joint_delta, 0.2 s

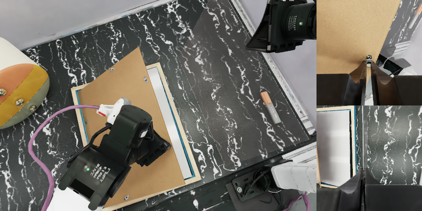R joints -5 87 114 -80 -15 8, 323 -285 337, 62 19 -76, -4 -96 -27, 1. L joints -51 92 83 -50 9 -71, 201 -34 195, 22 -51 -83, 24 -80 55, 7. Camera 142 2 757, 27 -10 -96, -35 -94 0

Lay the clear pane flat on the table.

R509543584456557463499 L468553531473441480493
